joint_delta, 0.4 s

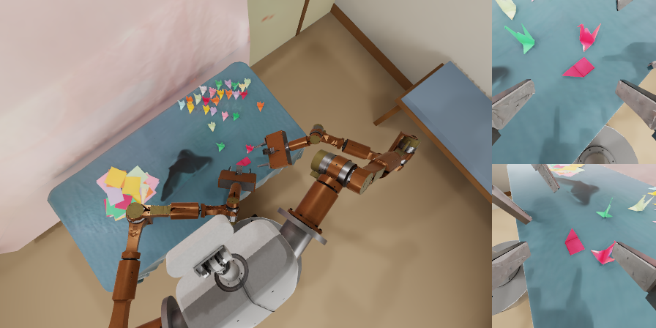R joints 91 -49 -81 -119 82 44 -49, 263 -327 89, 38 71 -59, 88 -47 -1, 84. L joints -15 110 14 -86 -38 74 -92, 264 -217 92, 41 -40 -82, -70 -71 1, 84. Camera 89 -111 1269, 15 -12 -98, -61 -79 0

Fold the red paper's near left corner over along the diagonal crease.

done
